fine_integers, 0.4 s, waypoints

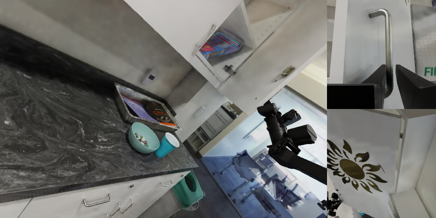R 362 -202 554, 84 -17 51, -19 -98 -1, 12. Camera 118 584 440, 61 -73 -29, -44 -63 64
36210,-20166,55432,14686,-1530,25897,1158

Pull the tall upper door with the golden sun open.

35823,-20902,55356,14668,-1696,25769,1159
